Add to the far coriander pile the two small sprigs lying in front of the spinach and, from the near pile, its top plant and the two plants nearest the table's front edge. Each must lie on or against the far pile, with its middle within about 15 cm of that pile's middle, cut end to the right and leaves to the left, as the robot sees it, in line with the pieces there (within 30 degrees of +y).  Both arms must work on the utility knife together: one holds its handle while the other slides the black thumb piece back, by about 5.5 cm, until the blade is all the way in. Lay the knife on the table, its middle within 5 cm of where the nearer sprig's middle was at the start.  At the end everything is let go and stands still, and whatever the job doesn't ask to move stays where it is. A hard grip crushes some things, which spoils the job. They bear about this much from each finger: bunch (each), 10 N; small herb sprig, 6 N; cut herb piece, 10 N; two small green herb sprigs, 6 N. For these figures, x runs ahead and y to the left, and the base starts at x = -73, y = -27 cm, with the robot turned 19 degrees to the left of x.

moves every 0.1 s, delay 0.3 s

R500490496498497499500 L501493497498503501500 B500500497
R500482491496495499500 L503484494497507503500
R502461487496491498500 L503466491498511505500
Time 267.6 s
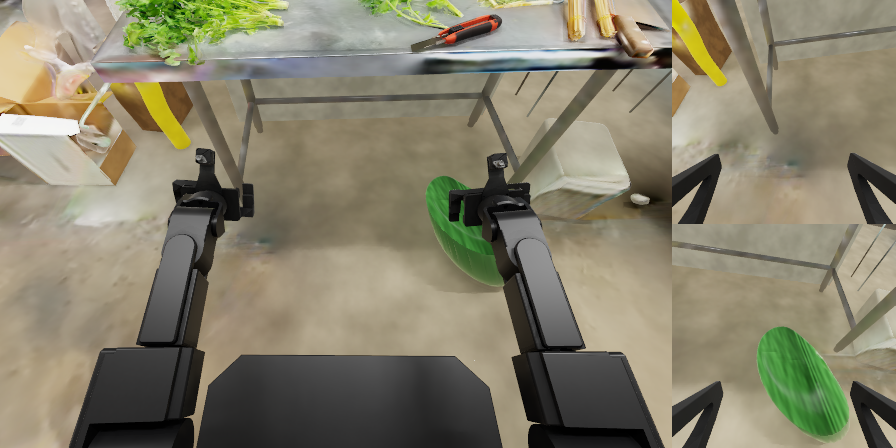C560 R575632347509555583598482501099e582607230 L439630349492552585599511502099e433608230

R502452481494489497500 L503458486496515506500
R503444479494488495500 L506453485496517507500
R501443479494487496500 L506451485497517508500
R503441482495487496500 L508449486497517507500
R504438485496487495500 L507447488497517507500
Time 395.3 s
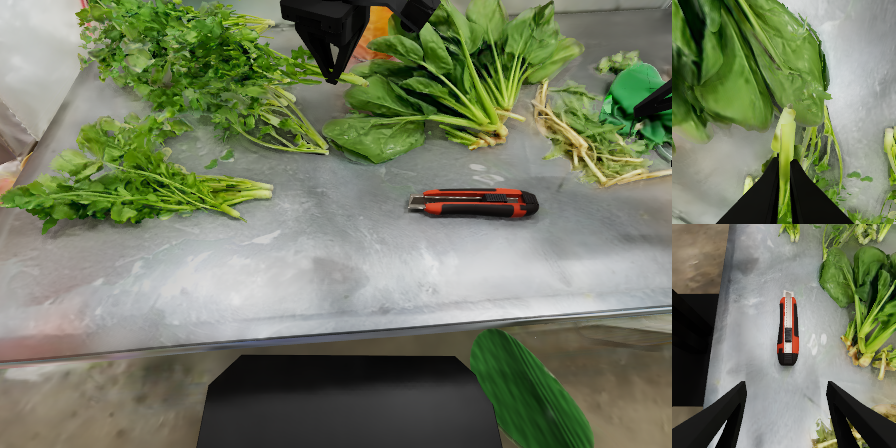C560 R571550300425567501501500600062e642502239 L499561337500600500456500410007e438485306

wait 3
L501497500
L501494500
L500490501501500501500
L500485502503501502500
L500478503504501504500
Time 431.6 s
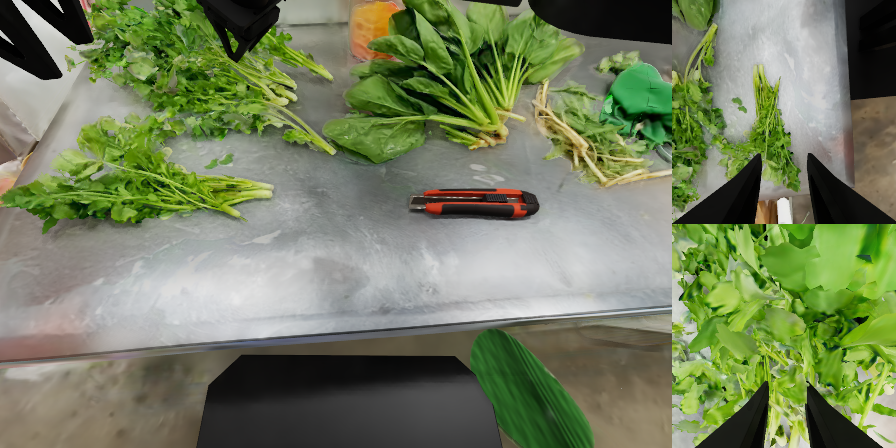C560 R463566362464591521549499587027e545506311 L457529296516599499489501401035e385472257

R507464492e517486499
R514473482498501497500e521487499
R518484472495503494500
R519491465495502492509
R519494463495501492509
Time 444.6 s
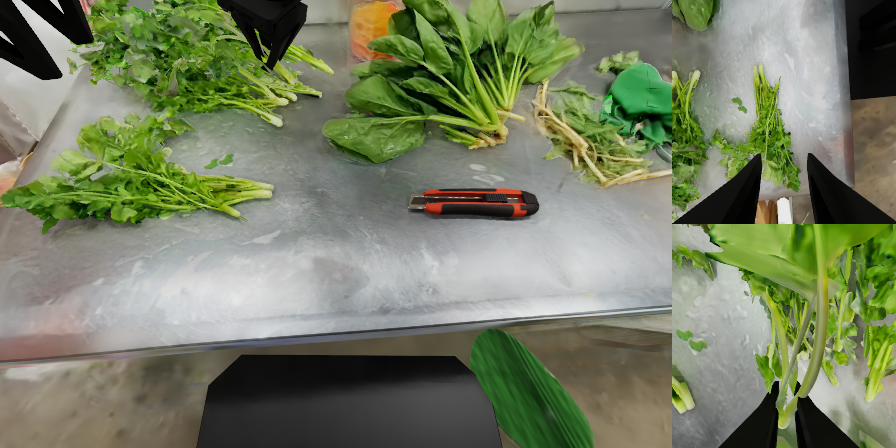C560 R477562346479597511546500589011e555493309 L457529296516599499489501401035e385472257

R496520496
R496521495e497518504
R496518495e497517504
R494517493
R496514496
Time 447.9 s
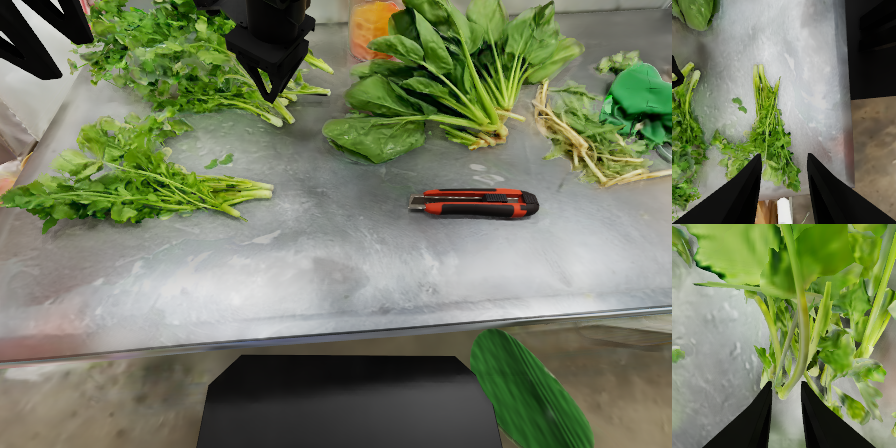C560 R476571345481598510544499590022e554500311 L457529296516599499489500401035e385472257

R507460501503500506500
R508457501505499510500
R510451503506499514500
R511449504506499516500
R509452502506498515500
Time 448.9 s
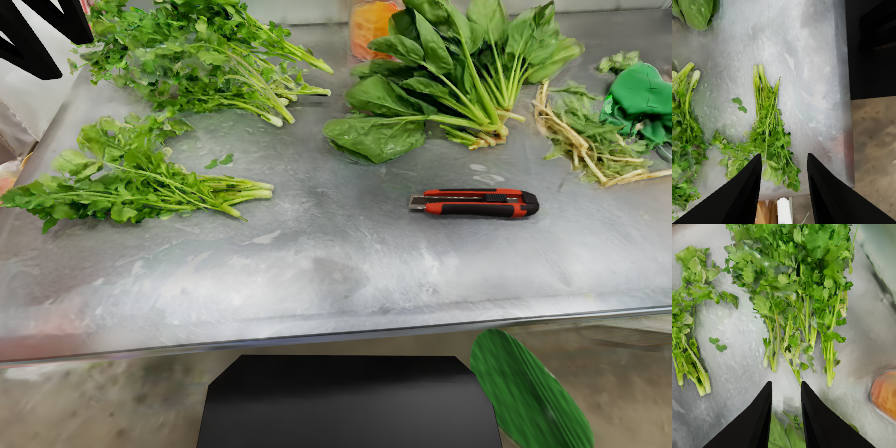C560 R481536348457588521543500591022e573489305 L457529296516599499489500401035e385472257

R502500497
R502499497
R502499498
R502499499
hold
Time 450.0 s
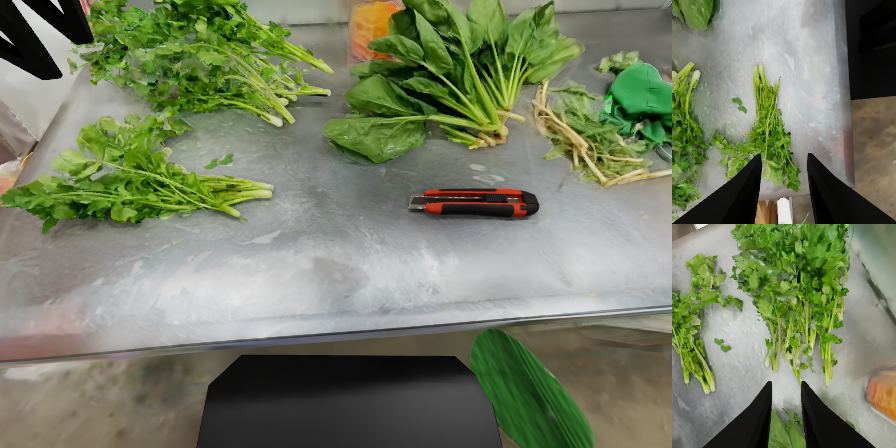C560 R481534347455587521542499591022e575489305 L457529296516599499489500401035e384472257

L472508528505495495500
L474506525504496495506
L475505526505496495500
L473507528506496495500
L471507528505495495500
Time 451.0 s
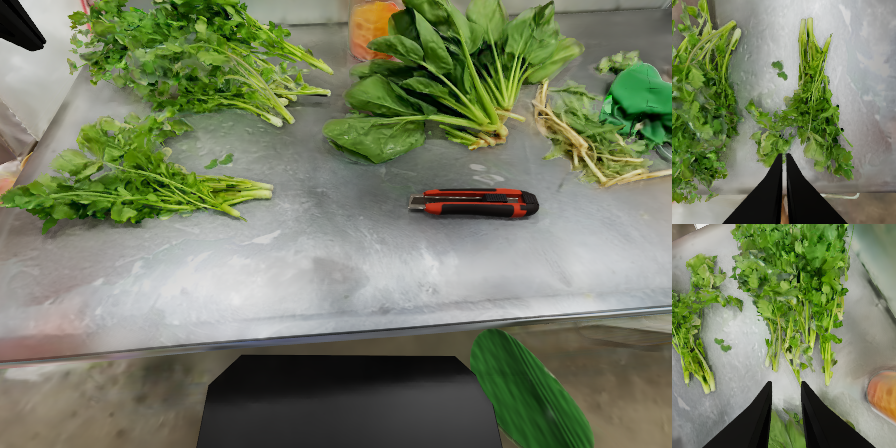C560 R481534347455587521542500591022e575489305 L435537315527595514492517402003e375487254

L469508527505495495500
L471511528506495494500
L472512527506494494500
L479509519504495496500
L484510515501497498500
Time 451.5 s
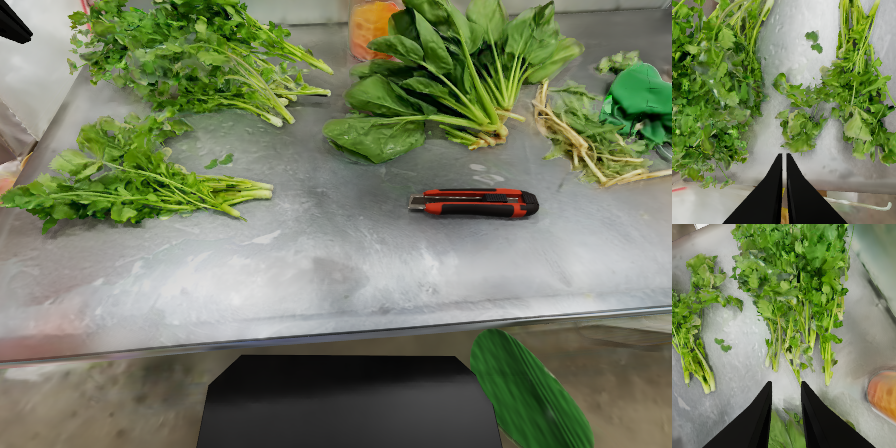C560 R481534347455587521542500591022e575489305 L423542327533591524497526404003e372495254

L485511516
L487517518
L492518519
L497518517
L497520516
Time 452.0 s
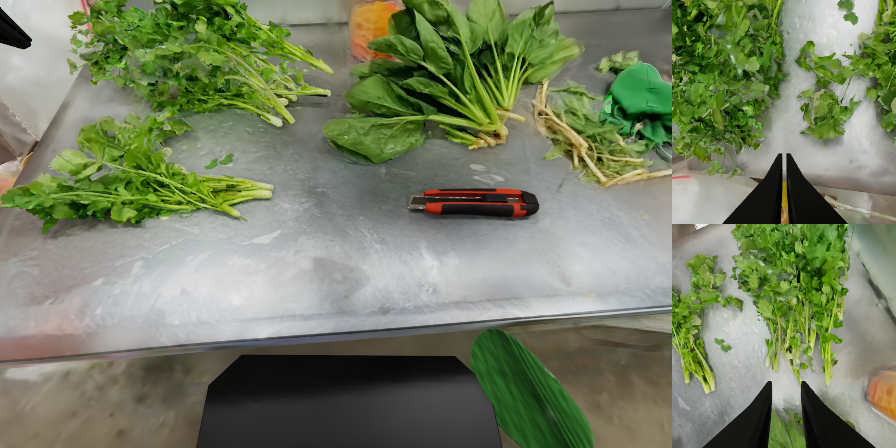C560 R481534347455587521542500591022e575489305 L413548336536589529502530405003e371502256

L498519514
L499516512
L499512511
L500507508
L501506507e503497505
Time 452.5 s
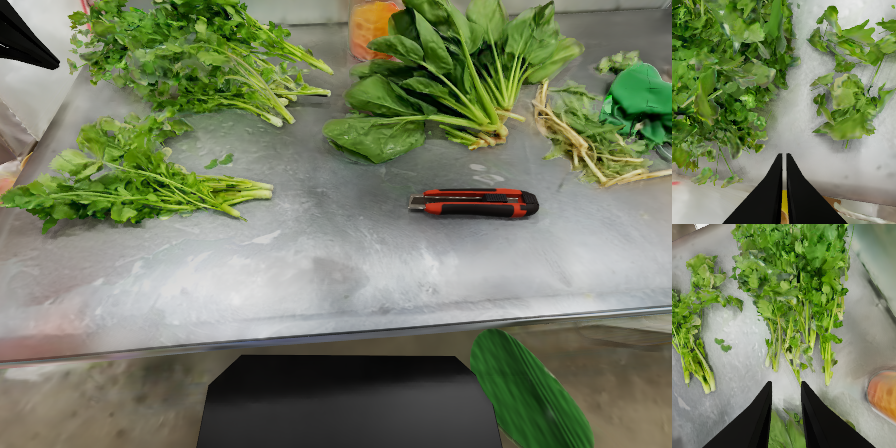C560 R481534347455587521542500591022e575489305 L411558342536589529502530405003e372506261

L501506508e503496505
L499508507
L500504509
L500505507
L499506507
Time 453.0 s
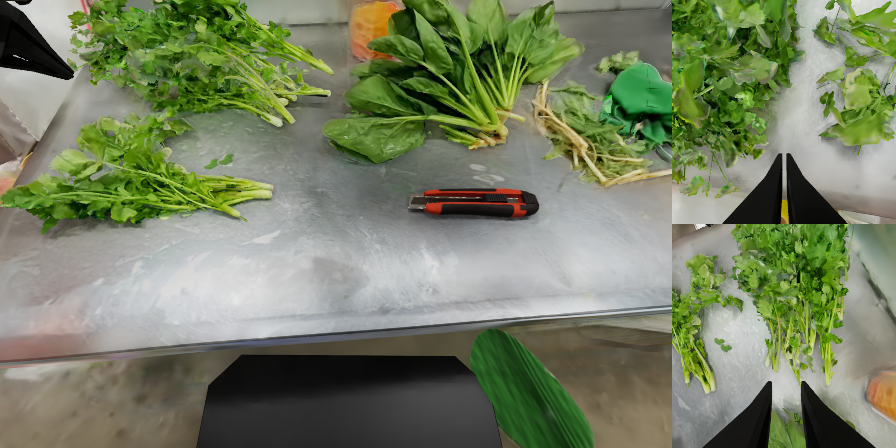C560 R481534347455587521542500591022e575489305 L410562344537589529502530405003e373507263

L499507505
L501505504
L502502504
L502501504
L502501503
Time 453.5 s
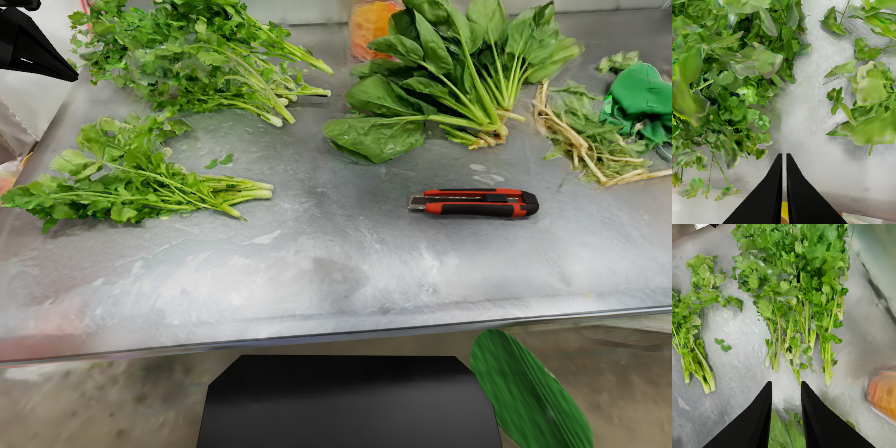C560 R481534347455587521542500591022e575489305 L410564346536589529502530405003e374507264

L501501503
L501501502
L500501502
hold
hold
hold
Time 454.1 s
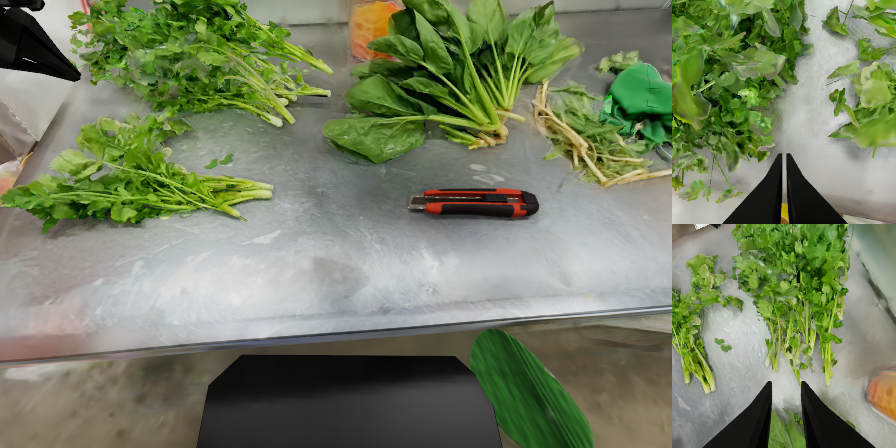C560 R481534347455587521542500591022e575489305 L410565346536589529502530405003e374508265

hold
L506500505501499499500
L513499510
L520499511
L519500513
L512500512
L507500511
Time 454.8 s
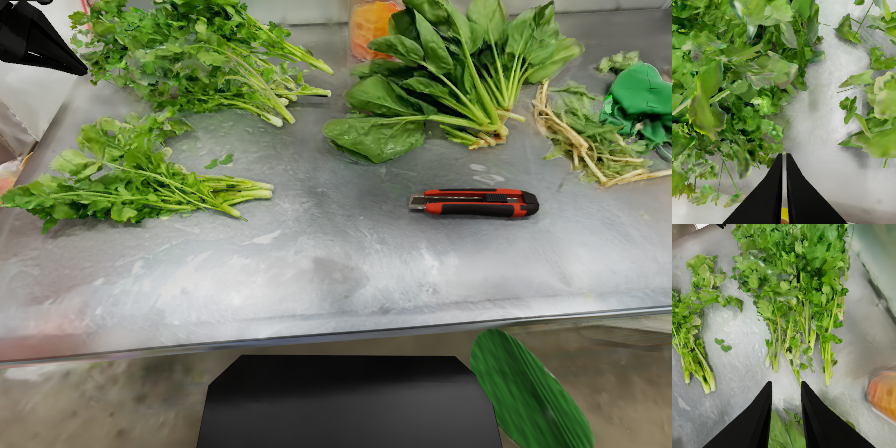C560 R481534347455587521542500591022e575489305 L413564349536588531503532405003e375508267

L502500512
L501500512
L499500513
L499500513
L499499514
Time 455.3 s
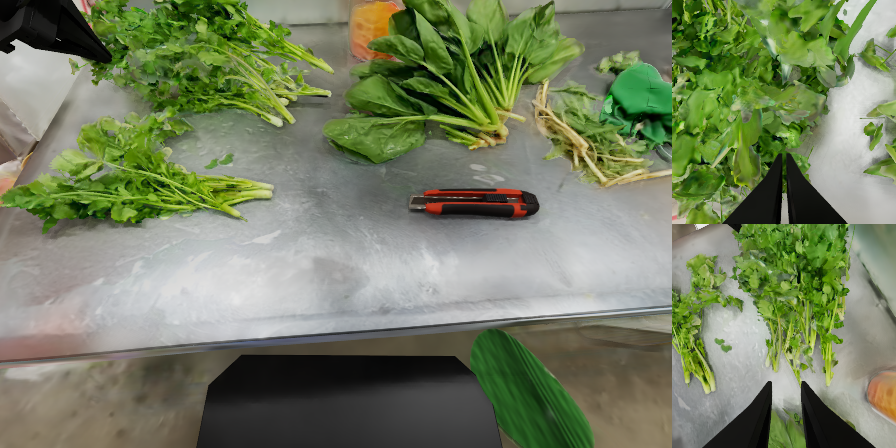C560 R481534347455587521542500591022e575489305 L418564355537588530503532405003e379507274

L500499514
L500498513
L500498511
L500498510e507492507
L500498509e507491507
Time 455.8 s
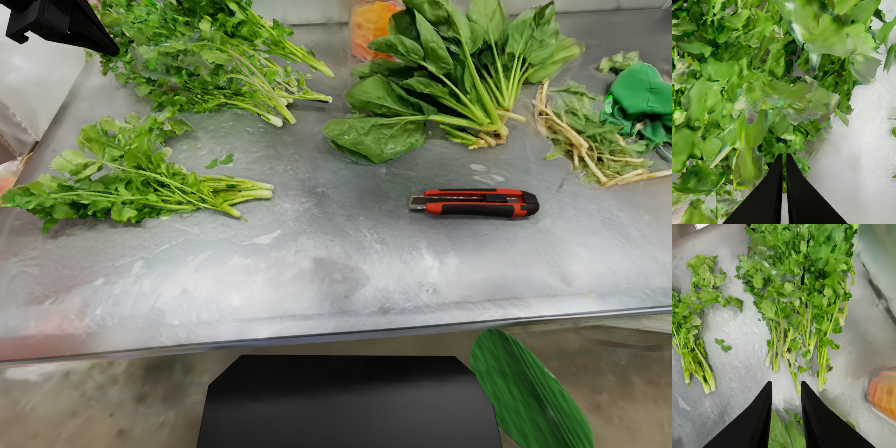C560 R481534347455587521542500591022e575489305 L418564361536588530503531405003e384507279

L498498508
L498497508
L498497507
L498497504
L498497501
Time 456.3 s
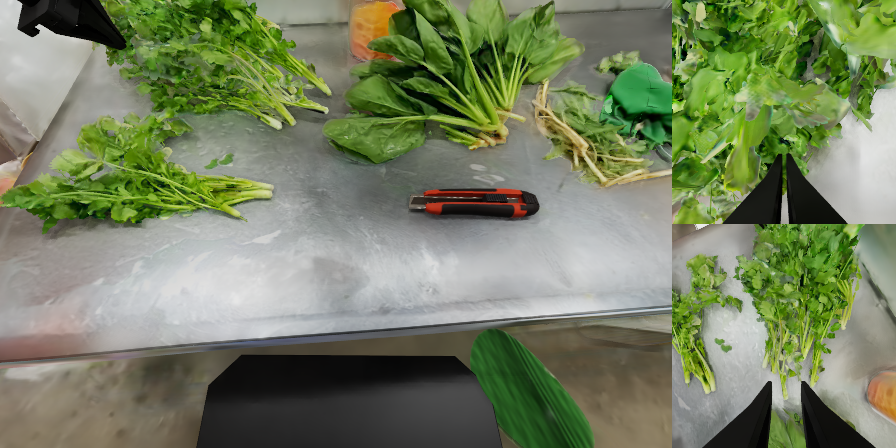C560 R481534347455587521542500591022e575489305 L419565366538588530503531405003e387506283

L498497500
L499497500
L499497500
hold
hold
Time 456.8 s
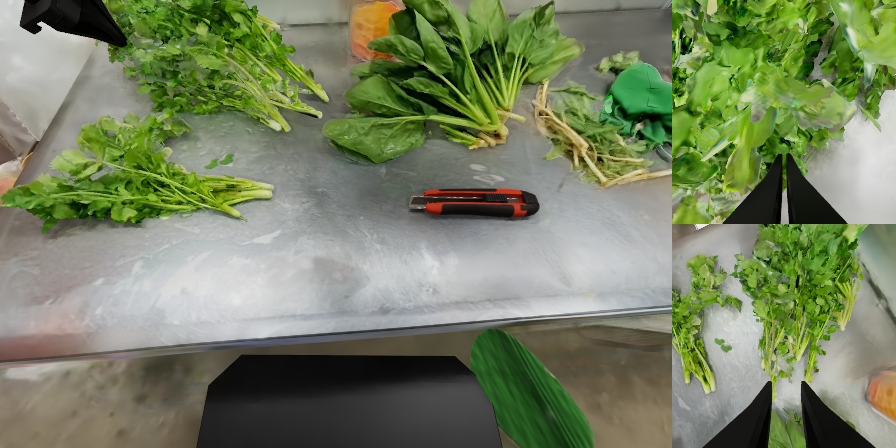C560 R481534347455587521542500591022e575489305 L419564367537588530503531405003e388505284

hold
hold
hold
L497496493
L494491486
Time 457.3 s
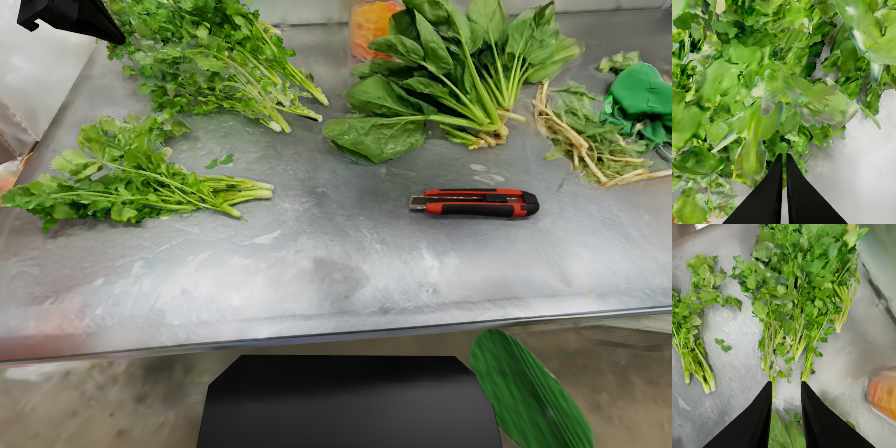C560 R481534347455587521542500591022e575489305 L419564367537588530503531405003e388505284

L494484482
L494480482
L500470485
L504460487
L504451490
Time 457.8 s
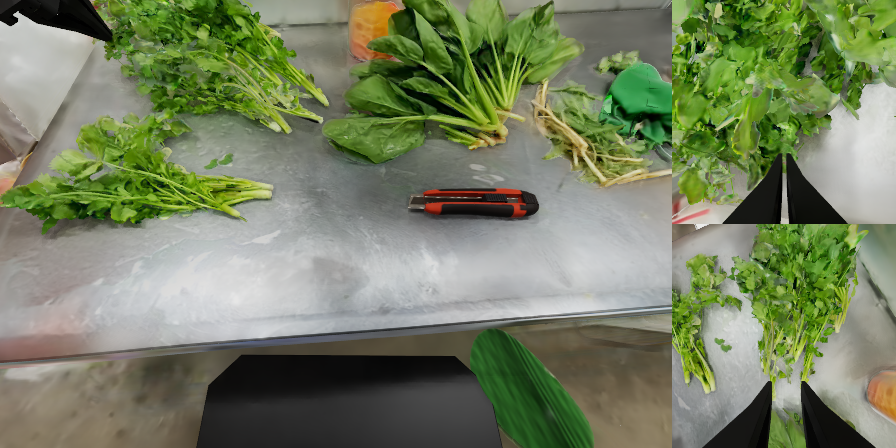C560 R481534347455587521542500591022e575489305 L417559363537588530504531405003e385502280

L503449490
L501456490
L500462492
L499481496
L499494502e505491500
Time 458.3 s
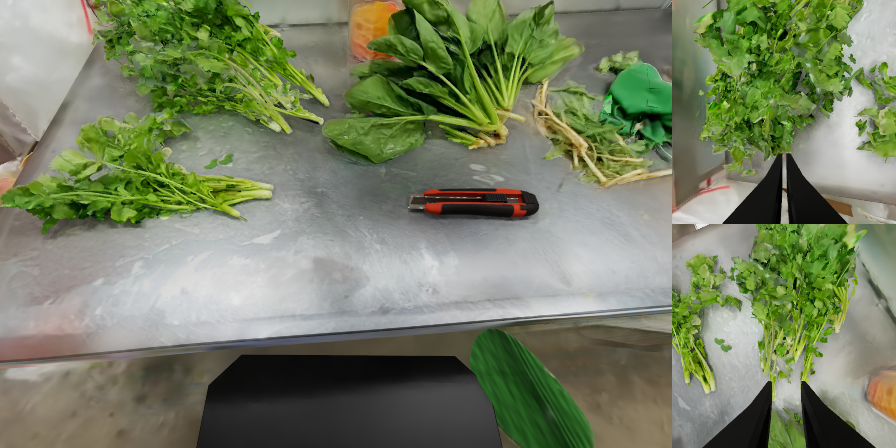C560 R481534347455587521542500591022e575489305 L419537357538588530503531405003e384492275

L500503502e504496502
L499502502
L501498502
L501499502
L501499502
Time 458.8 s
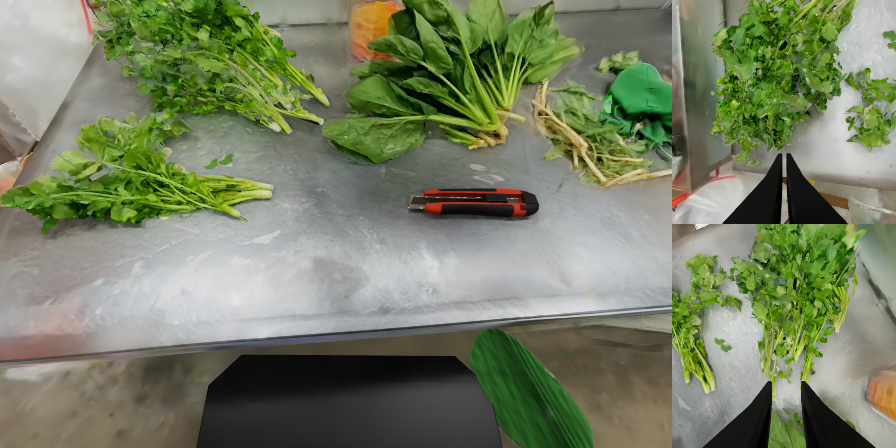C560 R481534347455587521542500591022e575489305 L419531354537588529503530405003e386485272

hold
hold
hold
hold
hold
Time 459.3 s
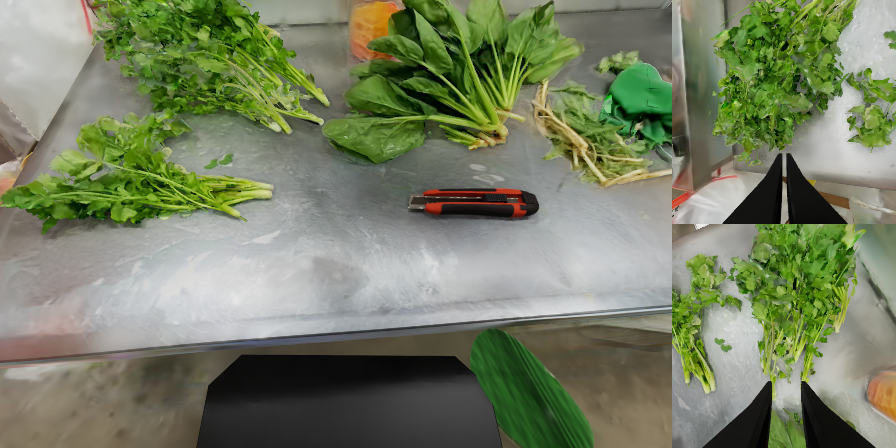C560 R481534347455587521542500591022e575489305 L419530355537588530503531405003e386485272

L503497489500500500540
L505495481500500500540
L506497476500502500528
L502503478499502500508
L503505480
L504502483
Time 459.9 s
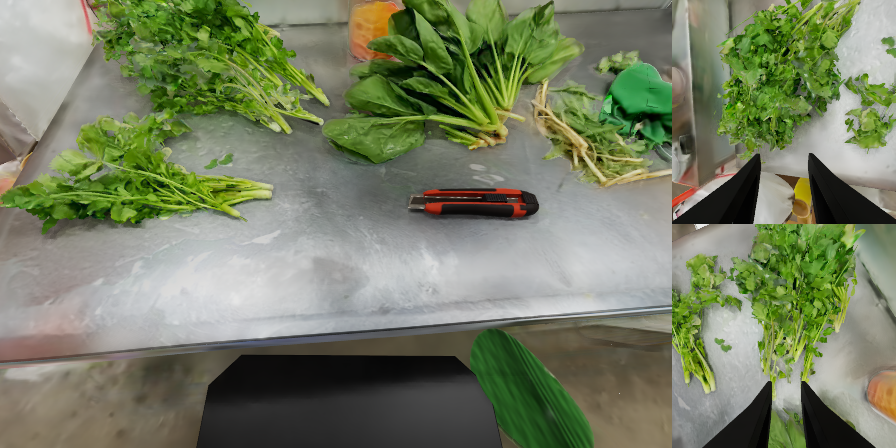C560 R481534347455587521542500591022e575489305 L420527352536588532504533406040e385483270

L503501484
L502503486
L502503486
L503503486
L502503487
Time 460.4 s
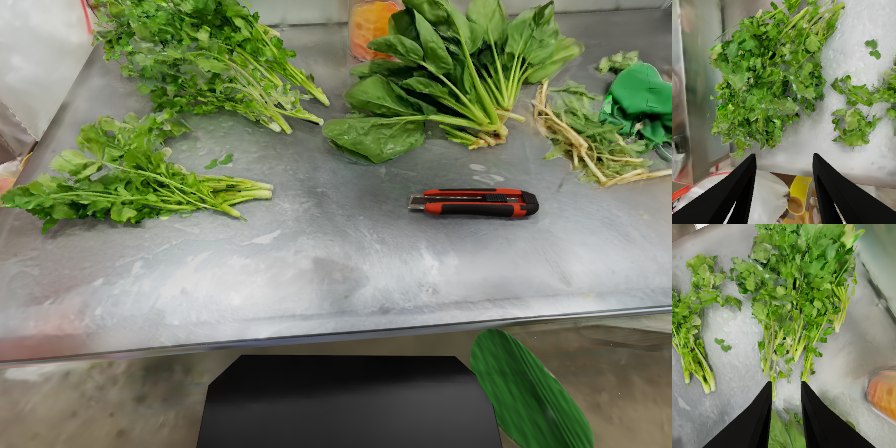C560 R481534347455587521542500591022e575489305 L421526346536588532503533406044e383482264

L502503489
L501504492
L500504493
L500505494
L500505494
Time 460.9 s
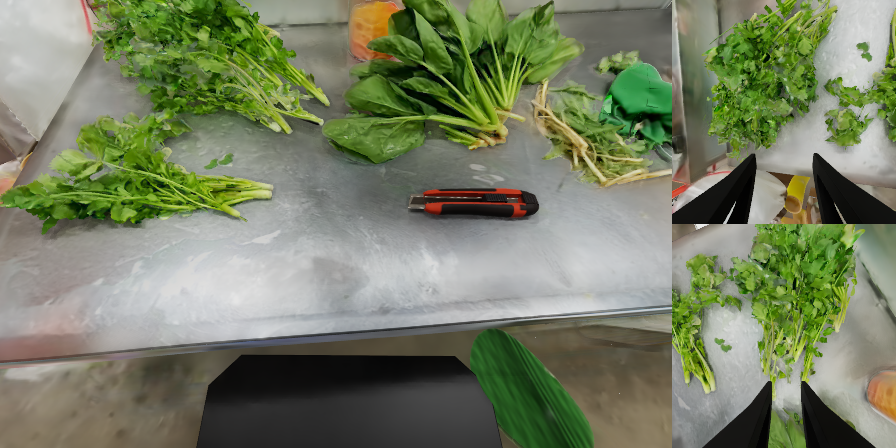C560 R481534347455587521542500591022e575489305 L422525344536588531503533406044e381481262

L500505494
L500505494
L500504496
L501502498
L501501499
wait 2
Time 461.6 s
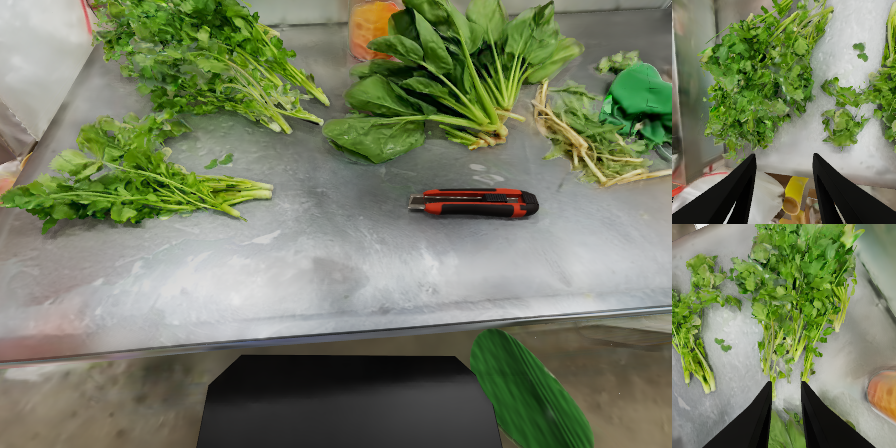C560 R481534347455587521542500591022e575489305 L422526342537588531503532405044e381481261

hold
hold
hold
hold
hold
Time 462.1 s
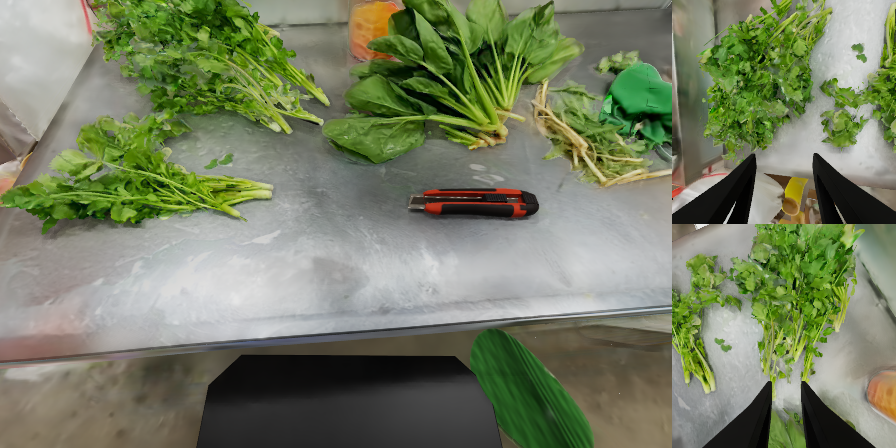C560 R481534347455587521542500591022e575489305 L422526342537588530503532405044e381481261

hold
hold
hold
hold
hold
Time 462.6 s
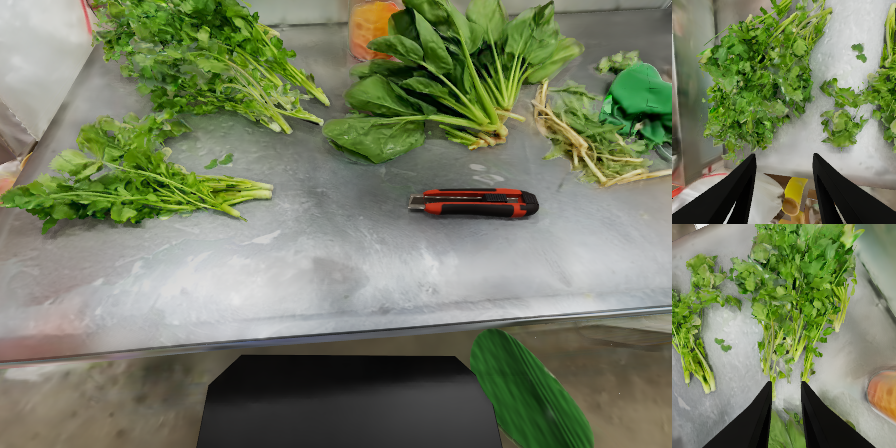C560 R481534347455587521542500591022e575489305 L422526342537588530503532405044e381481261

hold
hold
hold
hold
hold
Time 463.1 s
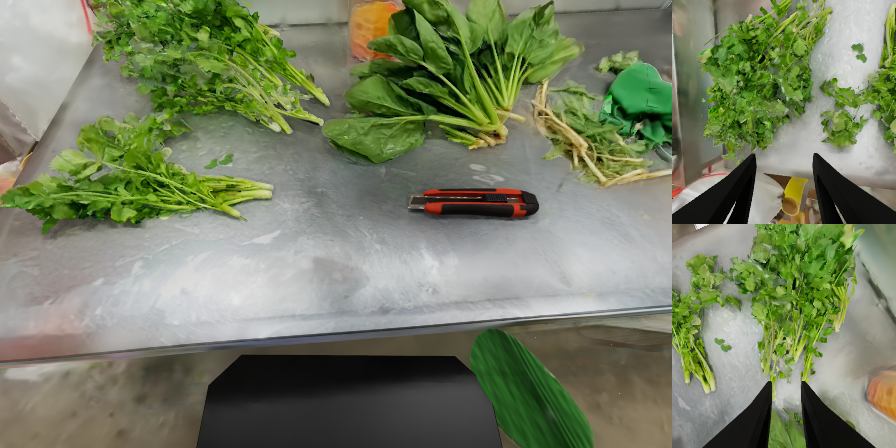C560 R481534347455587521542500591022e575489305 L422526342537588530503532405044e381481261

done
